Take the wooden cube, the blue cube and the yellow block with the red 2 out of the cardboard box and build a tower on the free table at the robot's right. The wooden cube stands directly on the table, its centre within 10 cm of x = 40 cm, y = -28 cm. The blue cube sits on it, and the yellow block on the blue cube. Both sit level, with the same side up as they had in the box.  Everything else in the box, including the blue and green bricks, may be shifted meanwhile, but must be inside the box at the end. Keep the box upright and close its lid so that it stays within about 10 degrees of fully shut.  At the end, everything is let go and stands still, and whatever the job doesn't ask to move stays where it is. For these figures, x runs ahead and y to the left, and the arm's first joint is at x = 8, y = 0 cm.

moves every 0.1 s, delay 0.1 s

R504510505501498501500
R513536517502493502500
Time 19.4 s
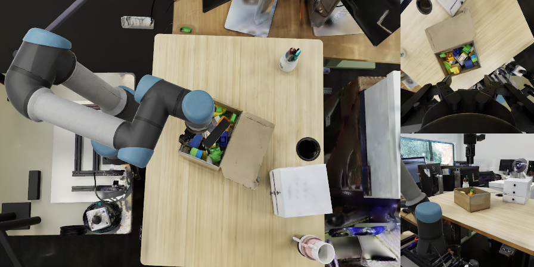C581 R500789299498600500436499424085

R521572537503485504500
R523608558505478506500
R518595552504481505500
R508609563505478506500
R497608565505479506500
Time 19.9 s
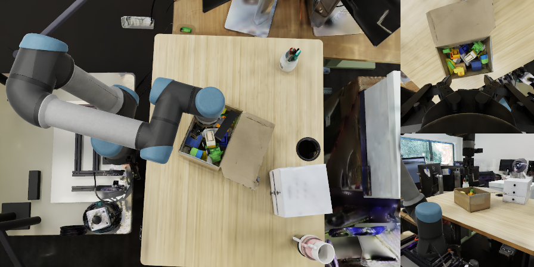C581 R506808310495600502447499415085

R491595558504481506500
R490571544503486505500
R491545528502491503500
R493525515501495502500
R496513508
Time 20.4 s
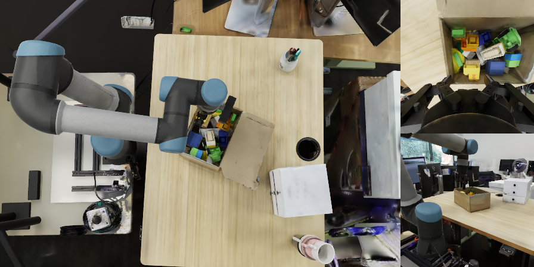C581 R505832324490599504462500407085

R497508504
R498505502
R498504502
R499502501
hold
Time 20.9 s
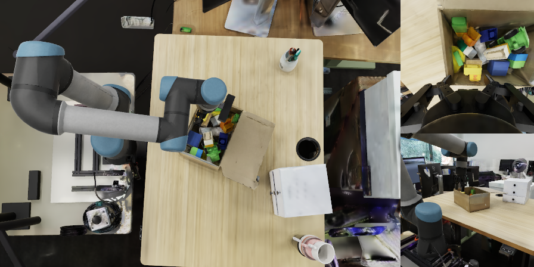C581 R504835326489599504464500407085

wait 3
R502498494500501500500
R505497489500502500500
R507496483500503500500
R507496483500503500500
R506503487500502500481
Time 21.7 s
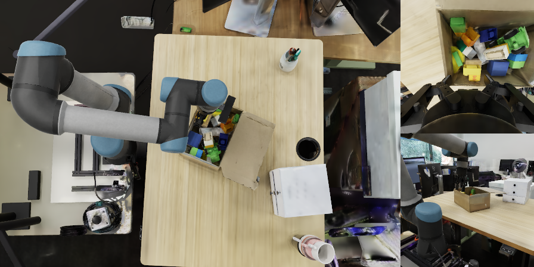C581 R504835324489599505463500407085

R503510491500502500481
R502516495499501500481
R501515497
R501513498499501500491
R501510498
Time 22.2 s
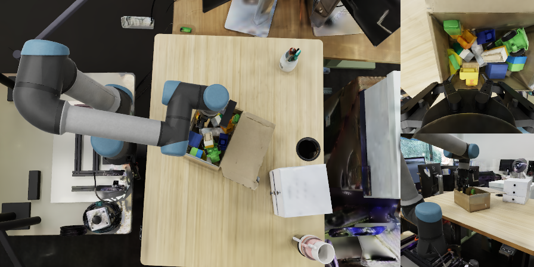C581 R505838322488599505462500408066

R501507499
R501505499
R501503499500500499460
R501501499500500499460
R501500499500500499460
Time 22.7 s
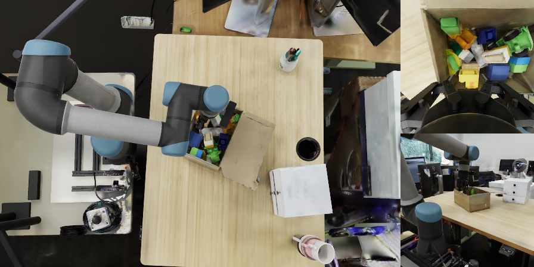C581 R505840322488599505461500408066

hold
R501499499500500499460
R500499499500500499460
R500499499500500500460
R500499499500500500460
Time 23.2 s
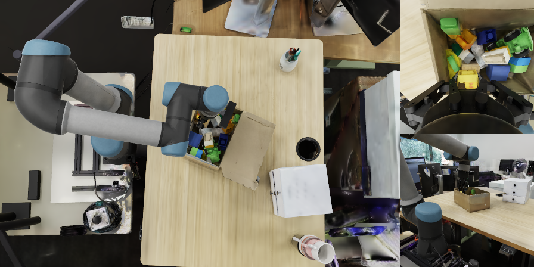C581 R505840322489599505461500408044

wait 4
R501493500
R501487500
R502482500
R502478499
R502477499
R502481499
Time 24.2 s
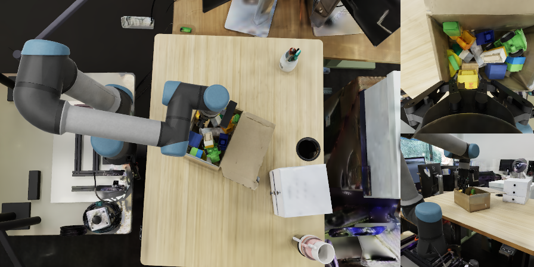C581 R505836321488599505461500408044

R502480499
R502480499
R502478499
R502477499
R502476499
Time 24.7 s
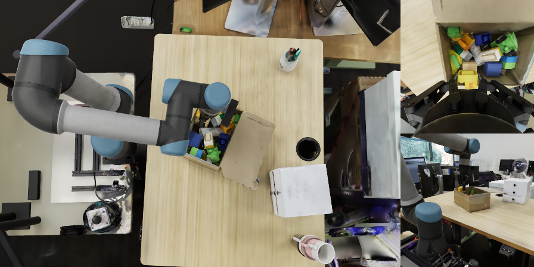C581 R506830321488599505461500408044

R502480499
R502486500
R501492500
R501496500
R500498500
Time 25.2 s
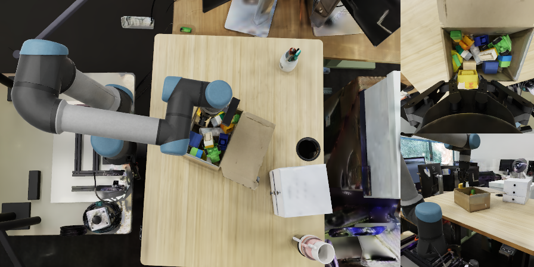C581 R507825321488599505461500408044

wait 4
R500500494
R501500479
R500500455
R496501429
R489501405500500499490
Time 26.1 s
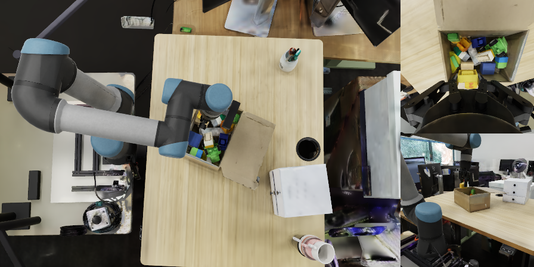C581 R507824317489599505461500408044

R478502388
R466502379
R455503378
R461503408
R456503416
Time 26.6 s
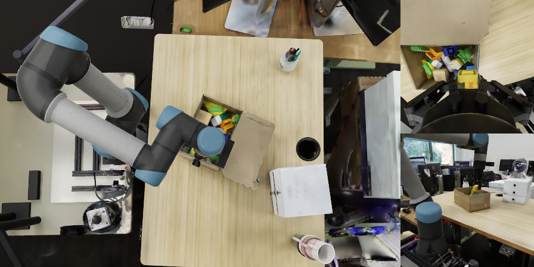C581 R501824284490599505461500408044

R454503427
R454503436500500502490
R461503450
R472503467
R482503481
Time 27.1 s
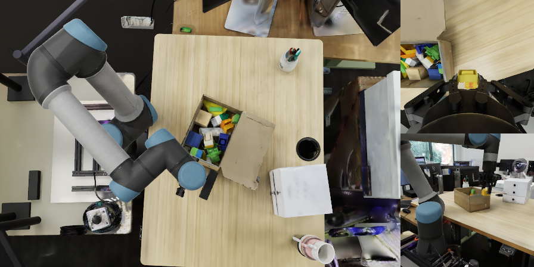C581 R489825262489599504461500408044

R490503491
R495502496
R497502499
R498502500
R499502500
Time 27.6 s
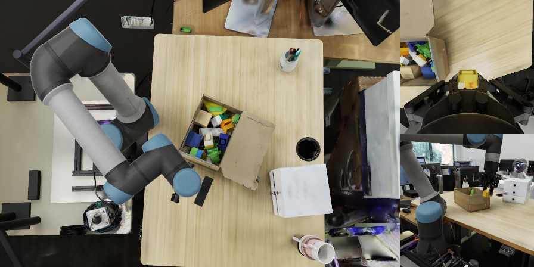C581 R485825259489599504461499408044

hold
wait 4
R500506500
R500512500
R500518500
R500521500
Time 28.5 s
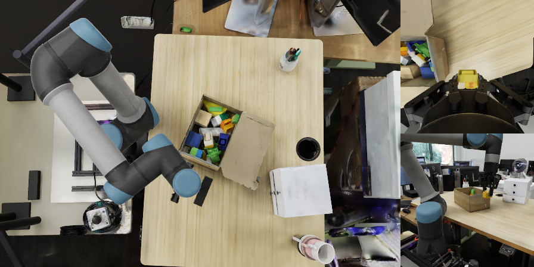C581 R485826259488599504461500408044

R500523500
R500524500
R501521500
R501522500
R501522500
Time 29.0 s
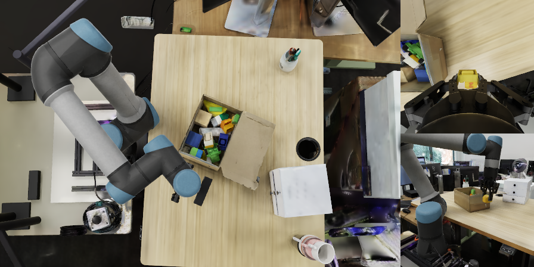C581 R485833259488599504461500408044

R500523500
R500524500
R500525500
R500525500
R500521500
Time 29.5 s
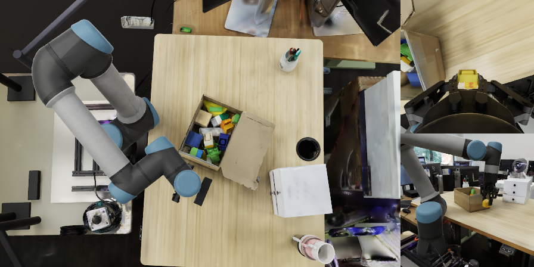C581 R485840259488599504461500408044

R500522500
R500522500
R501523500
R501524500
R501525500
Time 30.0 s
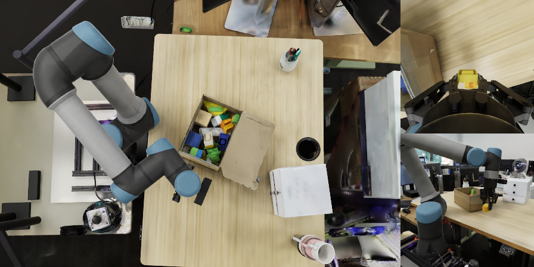C581 R485846259488599504461500408044

R500525500
R500521500
R500518500
R500514500
R500511500
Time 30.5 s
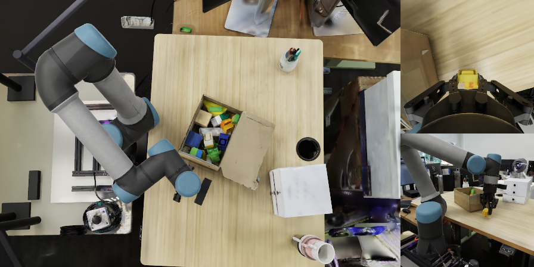C581 R485853259488599504461500408044

R500509500
R500506500500500500517
R500504500500500500517
R500502500500500500517
R501501500500500500517
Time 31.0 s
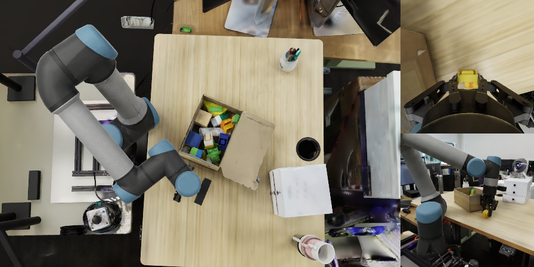C581 R485855259488599504461500408044

R501501500500500500517
hold
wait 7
R500494500
R500488500
R500482500
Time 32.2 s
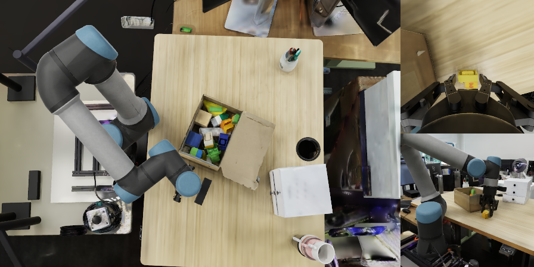C581 R485855259488599505461500408061

R500477499
R500475499
R500473499
R500478499
R500478499
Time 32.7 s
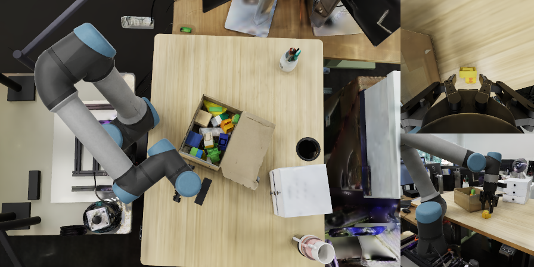C581 R485850259488599505461500408061

R500478499
R500476499
R500474499
R500473499
R500473499
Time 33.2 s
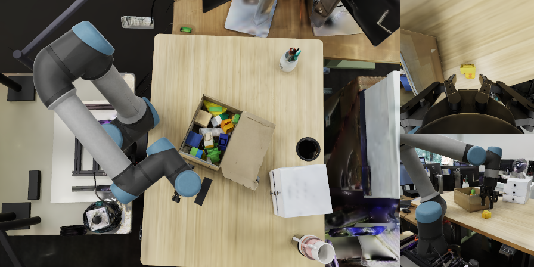C581 R485843259488599505461500408061

R500478499
R500478499
R500478499
R500476499
R500474499
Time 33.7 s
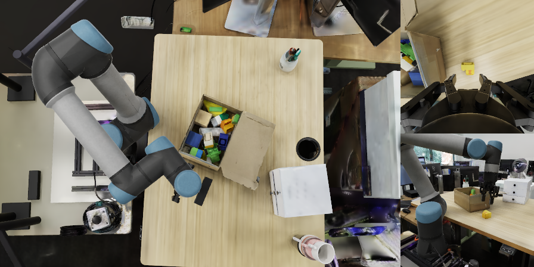C581 R485837259488599505461500408061

R500473499
R500473499
R500478500
R500484500
R500490500
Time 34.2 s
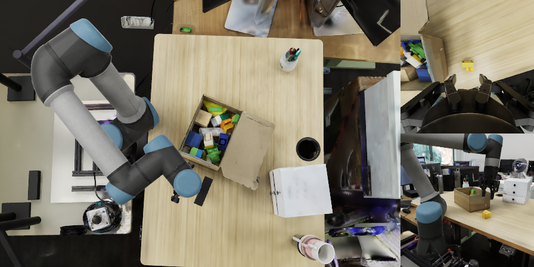C581 R485830259488599505461500408061

R500493500
R500496499
R500497499
hold
hold
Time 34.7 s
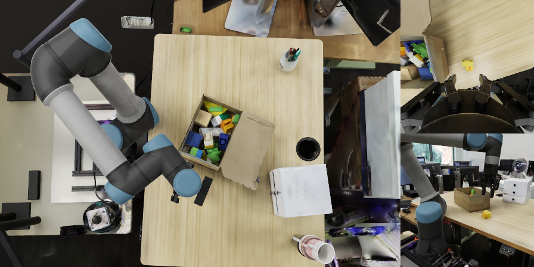C581 R485828259488599505461500408061

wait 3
R503501504
R511501515
R523501532
R535501553500500499500
R544500574
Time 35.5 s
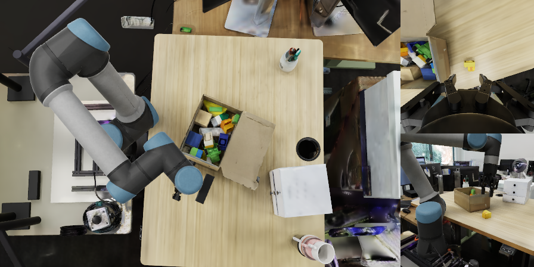C581 R487828262489599504461499408061

R548500595
R545500611
R538501622
R526501597
R517501597
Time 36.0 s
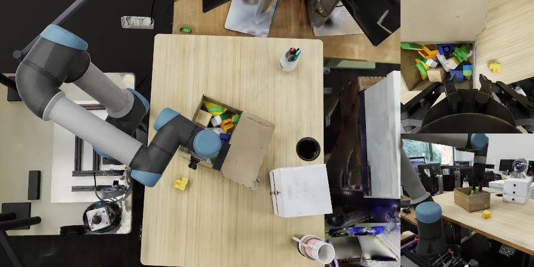C581 R500828289490599504461500408061

R509501591
R504501585
R501501570501500501500
R500501549
R499501530
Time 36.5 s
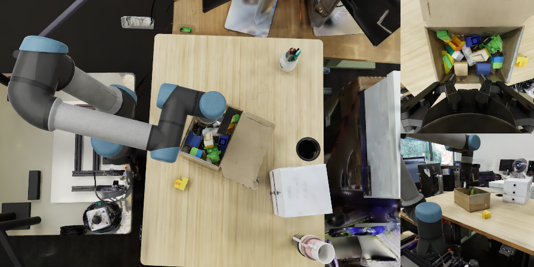C581 R503828315489599504461500408061

R500501516
R500501509
R500502505
R500502503
R500501502
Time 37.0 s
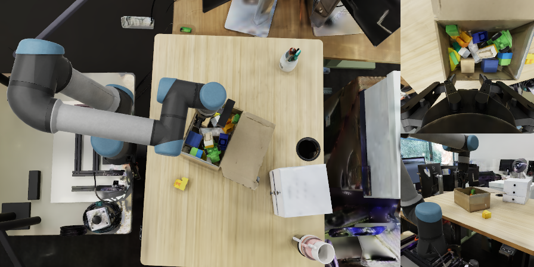C581 R503828320489599505461500408061

hold
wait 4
R500506499
R500512499
R500518499
R500522498
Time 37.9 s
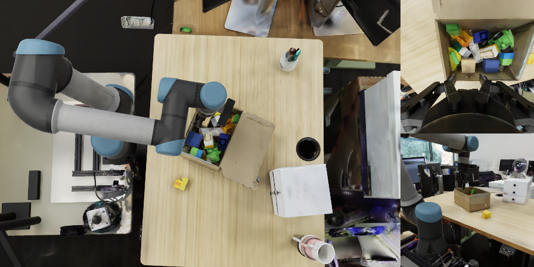C581 R503829321489599505461500408061

R500521498
R500522498
R500523498
R500525498
R500526498
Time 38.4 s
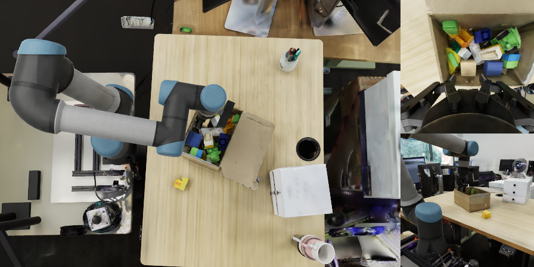C581 R503835321489599505461500408061

R500523498
R499523498
R499523499
R498524499
R498522499
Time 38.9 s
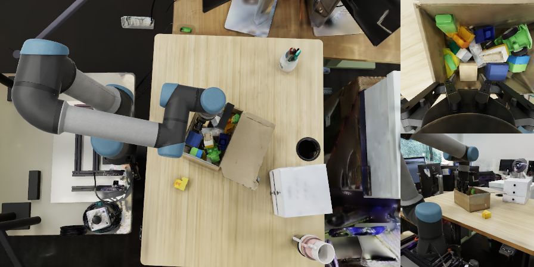C581 R504841321489599505461500408061

R498519499
R499515499
R499511499
R499508499
R499505499500501500460
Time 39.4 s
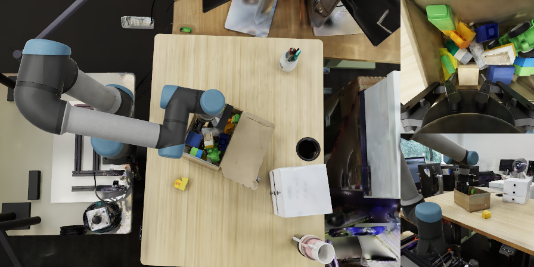C581 R503846321489599505461500408061

R499503499500501500460
R499502499500501500460
R499502499
R499502499500500500460
R499501499500500500460
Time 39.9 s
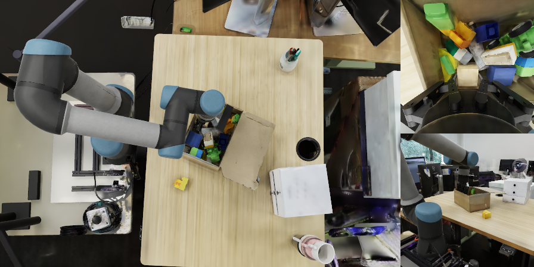C581 R503847321489599505461500408048

R499501499500500500460
R499500499500500501460
hold
hold
hold
hold
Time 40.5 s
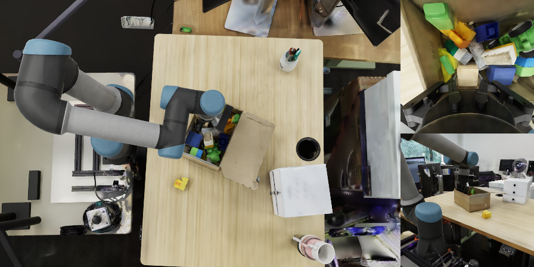C581 R503847321489599505461500408048

R500499499
R500497499
R500491499
R501485499
R501480500
R502476500
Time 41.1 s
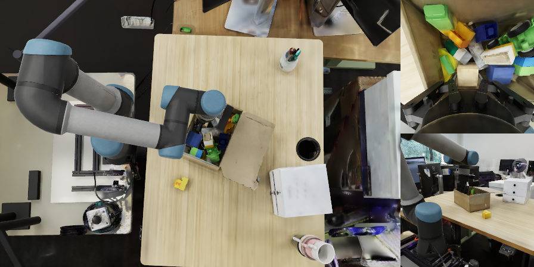C581 R503846320488599505461500408048

R502478500
R502476500
R502476499
R502474499
R502473499
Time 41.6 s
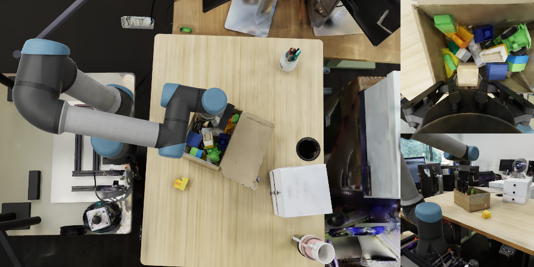C581 R503840320487599505461500408048

R502472499
R502476499
R502476499
R502476500
R502474500
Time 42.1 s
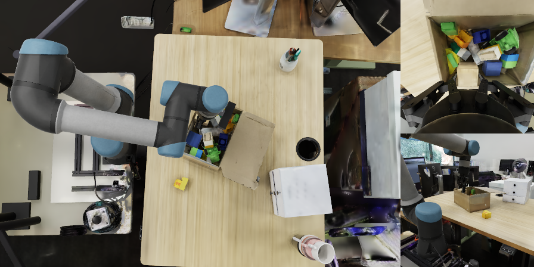C581 R504833320487599505461500408048

R502473500
R502477500
R502477500
R502476499
R502475499
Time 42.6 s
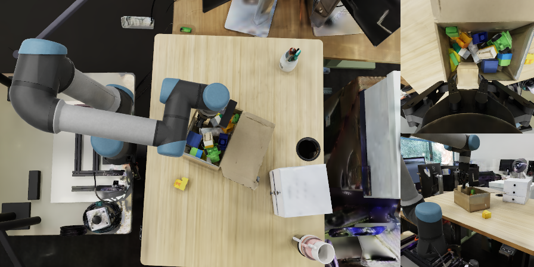C581 R504827320487599505461500408048

R501473499
R501477499
R501482500
R501488500
R501492500
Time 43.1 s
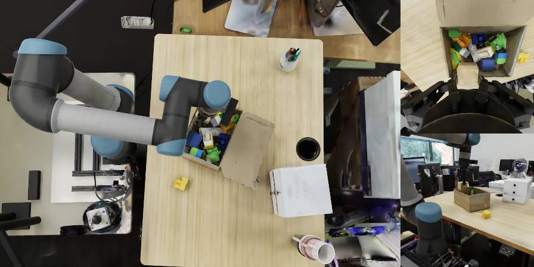C581 R504821320487599505461500408048

R501495500
R500496500
R500497500
R500498500
hold
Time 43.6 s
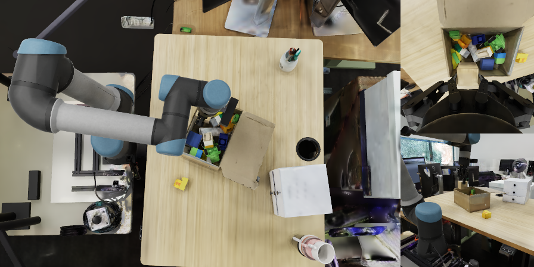C581 R504819320488599505461500408048

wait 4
R503501495
R508500479
R516500455500500499490
R522501425
R524501395
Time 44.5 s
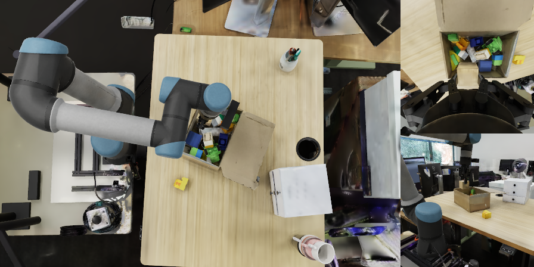C581 R506819315489599505461500408048

R520502368
R514501390
R504502377
R491502367
R489502393
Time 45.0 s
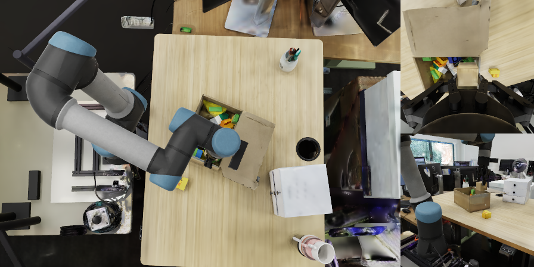C581 R512819283490599505461500408048

R478502383
R467503383
R459503382
R456503393
R461503416
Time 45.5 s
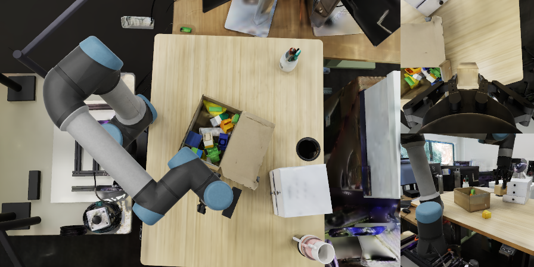C581 R506819247490599505461500408048

R472503444
R482502467
R490502483
R495502491
R498502495
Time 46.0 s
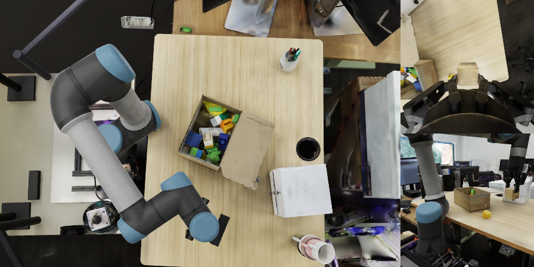C581 R498819231490599505461500408048

R499502497
R500501498
hold
hold
hold
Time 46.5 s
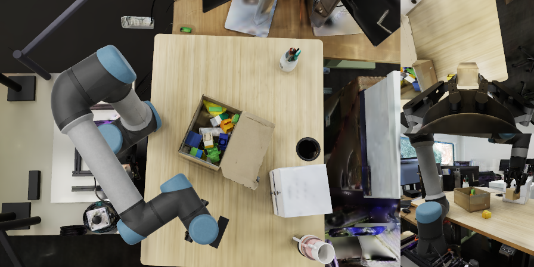C581 R497820230489599505461500408048

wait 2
R500506501
R500512501
R500518501
R500522501
R499525501
R499526501
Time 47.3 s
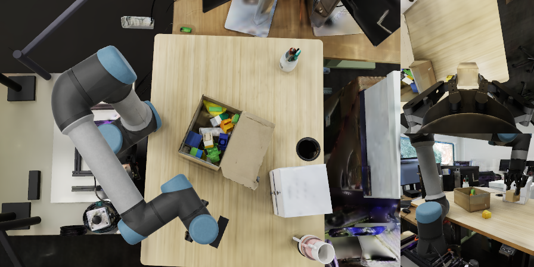C581 R497823229489599505461500408048

R499522501
R499522501
R499522501
R499524501
R499525501
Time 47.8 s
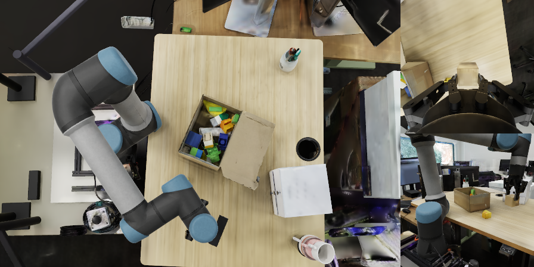C581 R497829230489599505461500408048

R499526501
R499527501
R499522501
R499522501
R499523501
